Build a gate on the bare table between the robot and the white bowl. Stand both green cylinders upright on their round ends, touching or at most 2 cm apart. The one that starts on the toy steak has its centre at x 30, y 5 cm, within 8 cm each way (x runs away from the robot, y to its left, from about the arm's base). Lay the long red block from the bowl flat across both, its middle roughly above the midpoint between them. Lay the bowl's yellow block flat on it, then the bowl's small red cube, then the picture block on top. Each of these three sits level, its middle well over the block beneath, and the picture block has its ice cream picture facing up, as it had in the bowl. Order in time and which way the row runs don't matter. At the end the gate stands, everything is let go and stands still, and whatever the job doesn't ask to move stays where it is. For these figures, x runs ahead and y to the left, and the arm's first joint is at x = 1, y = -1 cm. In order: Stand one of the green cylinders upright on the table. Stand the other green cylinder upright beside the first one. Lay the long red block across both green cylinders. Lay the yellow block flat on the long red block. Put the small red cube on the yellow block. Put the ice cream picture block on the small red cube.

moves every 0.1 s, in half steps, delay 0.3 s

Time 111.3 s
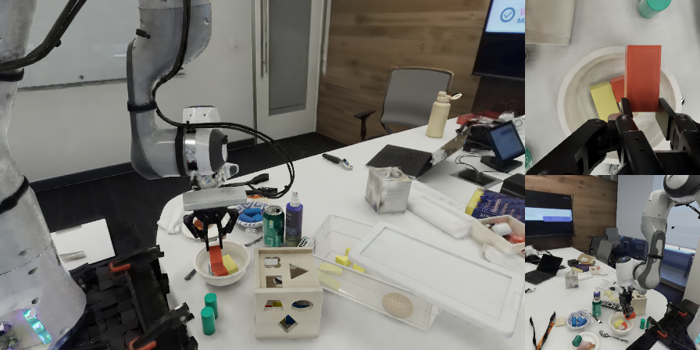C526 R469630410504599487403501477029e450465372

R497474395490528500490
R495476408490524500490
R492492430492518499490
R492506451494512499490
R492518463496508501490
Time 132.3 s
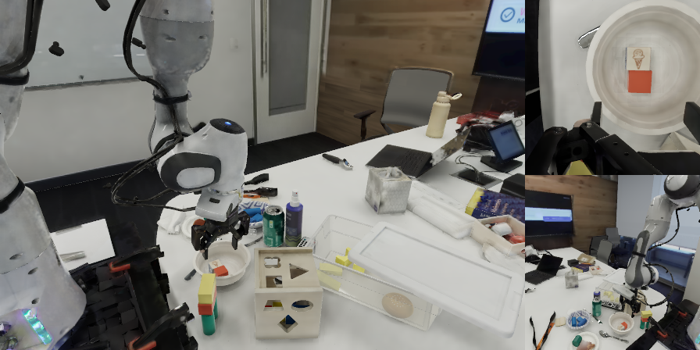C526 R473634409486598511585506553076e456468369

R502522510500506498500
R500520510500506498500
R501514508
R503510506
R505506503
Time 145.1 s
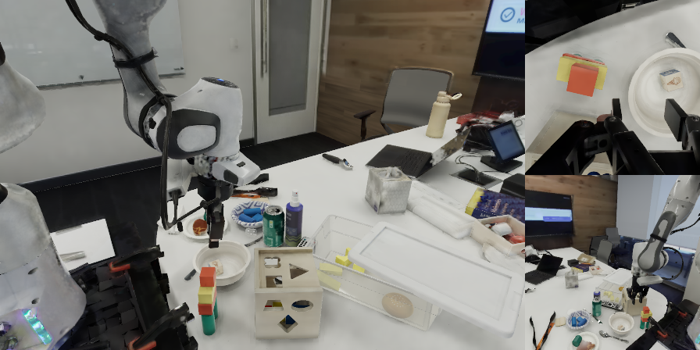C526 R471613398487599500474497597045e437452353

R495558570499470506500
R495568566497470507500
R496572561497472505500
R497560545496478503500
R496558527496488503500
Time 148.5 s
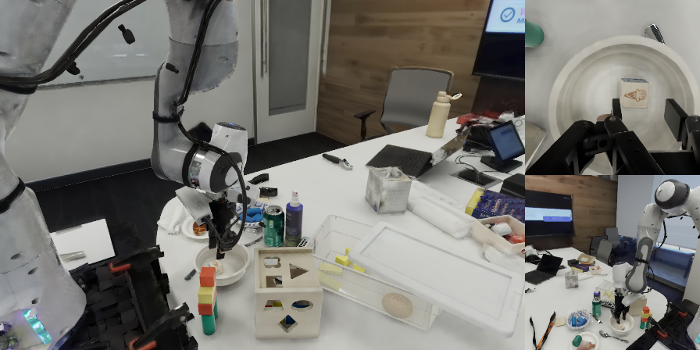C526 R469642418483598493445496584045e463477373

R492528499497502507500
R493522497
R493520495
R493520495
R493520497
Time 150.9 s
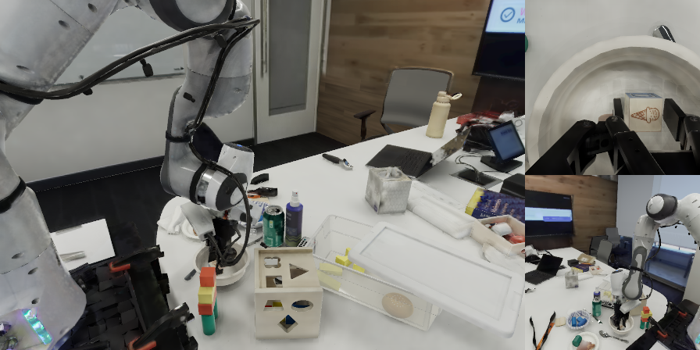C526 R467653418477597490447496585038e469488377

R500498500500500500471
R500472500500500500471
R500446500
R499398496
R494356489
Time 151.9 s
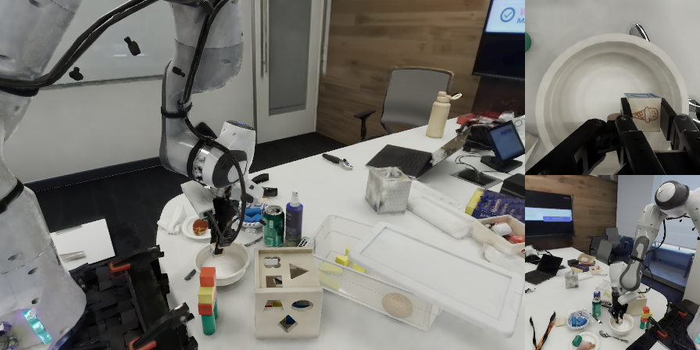C526 R468638421477597493451494587029e463476370

R492408388493526497490
R493416375491530495490
R490420368489536494490
R490426368489538496490
R493434369489536494490
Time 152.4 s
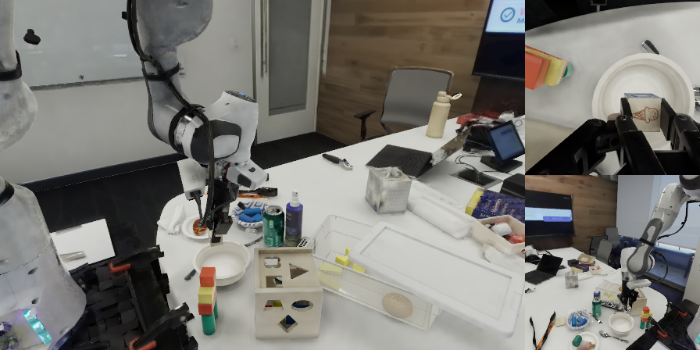C526 R470618406477597498470495595029e447458356

R492446382489530494490
R490460404489520496490
R488486427489514498490
R487508445492508499490
R487522460492506501490
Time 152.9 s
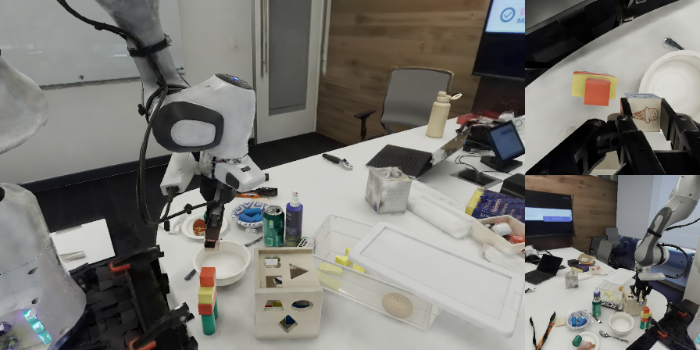C526 R471609390479598502493496600029e431450352

R490526467494506501490
R492528475496506501490
R494528479498506502490
R494528479
R495526481
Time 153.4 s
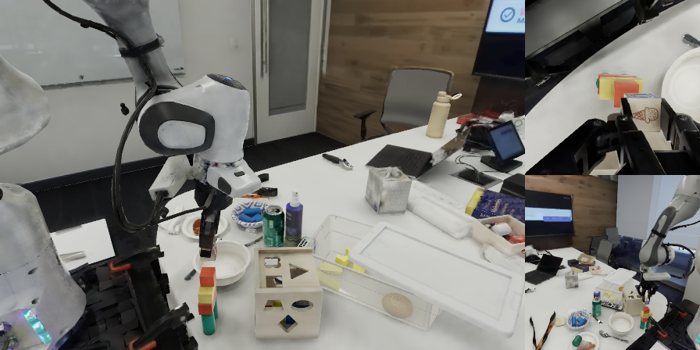C526 R470610383481598500498500600029e427449351

R495526481498504502490
R493520485
R494514489
R494510491
R497506492
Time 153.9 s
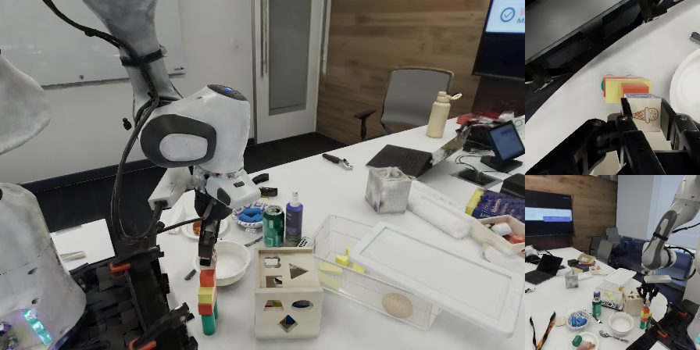C526 R470614380480598500500500600029e433450349

R497504492
R497504492
R497504492
R497504492
R497502496
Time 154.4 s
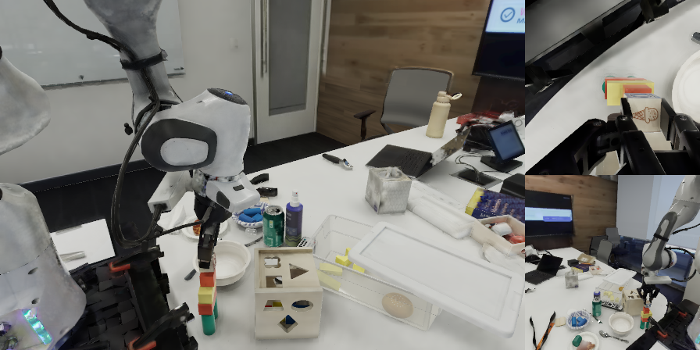C526 R470614380480598500501500600029e434451349

hold
hold
hold
hold
hold
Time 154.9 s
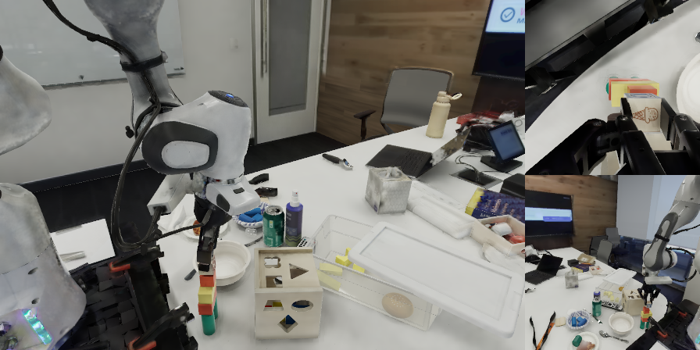C526 R470615379479598500501501600029e435451348

hold
R500504500
R500510500498502500490
R500512500
R500516500
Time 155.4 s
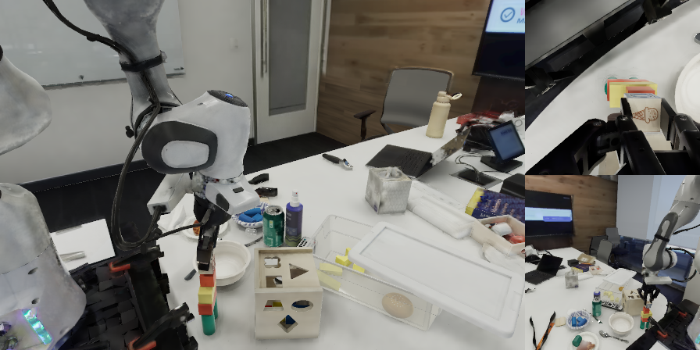C526 R470615380480598500501501600029e436451348

R500518502
R501518504
R501516504
R503514506
R505512505
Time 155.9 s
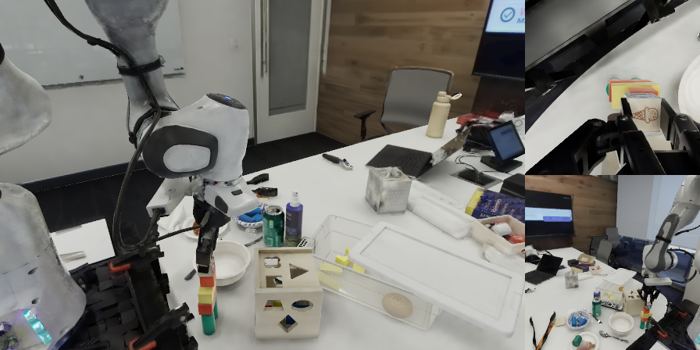C526 R469617379480598499502501600029e438452347

R500500500
R500500500500500500490
hold
hold
R500500500500500500526
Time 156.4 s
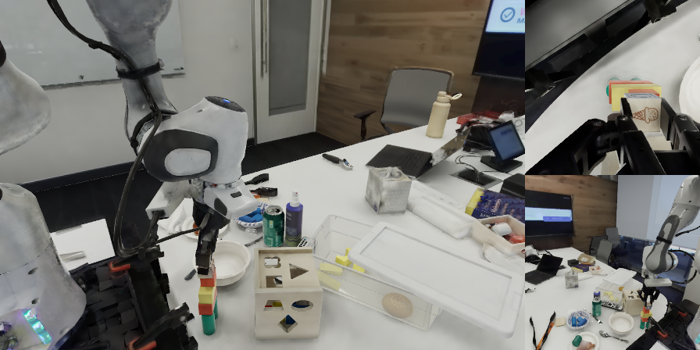C526 R469617379480598499502502600029e439453347

R500500500500500500526
R500500500500500500526
R500500500500500500519
R502480500500500500510
R502458500
R508422499
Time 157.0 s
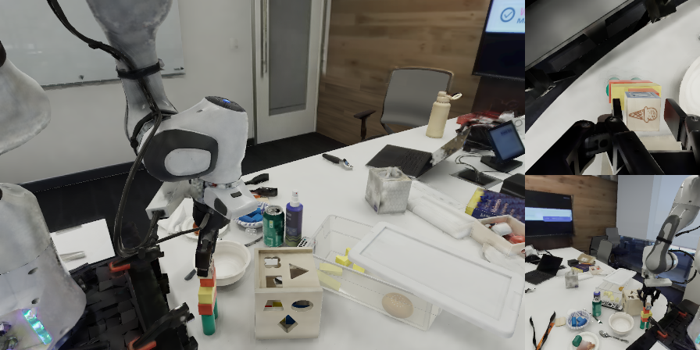C526 R469617379480598499502502600049e438452348

R511392492
R529374493494494499500
R545368501493494497500
R537402502493494497500
R519438505
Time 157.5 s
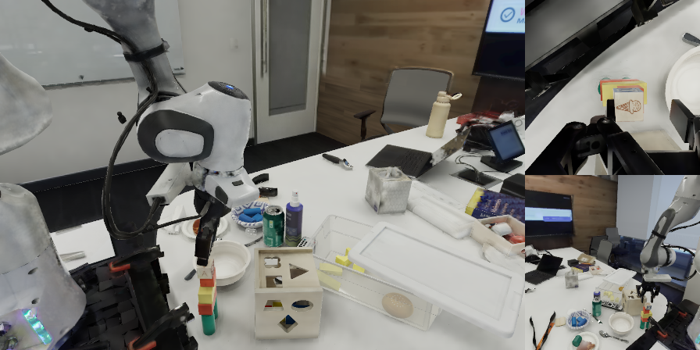C526 R470609382479598502504499600055e428449350

R501470504
R492488503
R492492503501498506500
R492494503501498506500
R497492505
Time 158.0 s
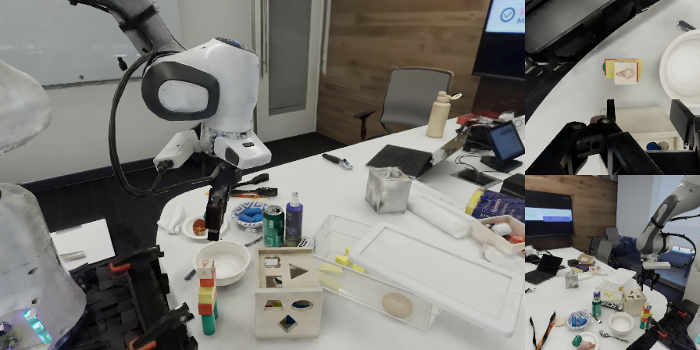C526 R476596381483599499503502600055e409447355

R501492504
R502494502
R502496500
R501498496
R501500496
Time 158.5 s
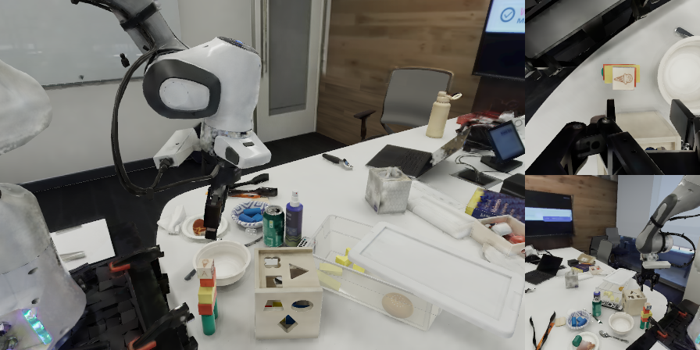C526 R475595382480598499502501600055e409447355

R501502496
hold
hold
hold
hold
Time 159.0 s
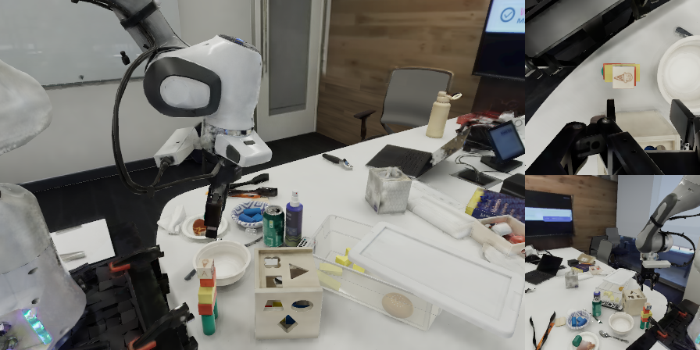C526 R475595382480598499502502600055e409447355

hold
hold
hold
hold
hold
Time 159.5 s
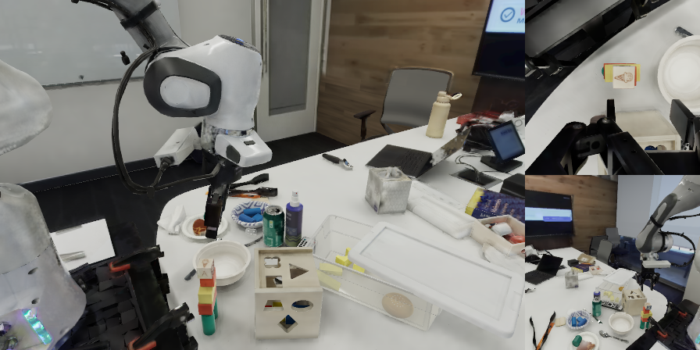C526 R475595382480598499502502600055e409447355

hold
hold
hold
hold
hold
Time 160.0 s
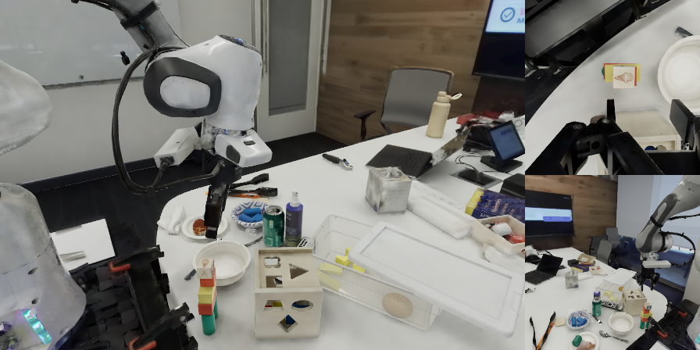C526 R475595382480598499502502600055e409447355

done
